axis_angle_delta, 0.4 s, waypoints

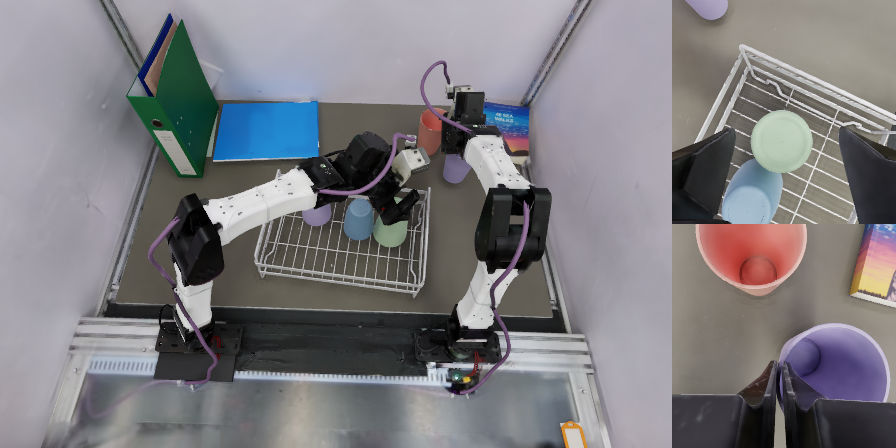R 496 -305 148, 70 -5 -71, 2 -100 8, 5. L 279 -157 218, 25 -79 -56, -94 -33 3, 85. Camera -191 -28 970, 47 2 -88, 3 -100 0

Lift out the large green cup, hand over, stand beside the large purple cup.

right position: 0.6 0.1 -0.1; rotation: -0.73 -0.63 0.29 1.6; gripper: 0.0
left position: 0.8 -0.1 -1.2; rotation: 0.81 -0.31 0.49 2.6; gripper: 8.6
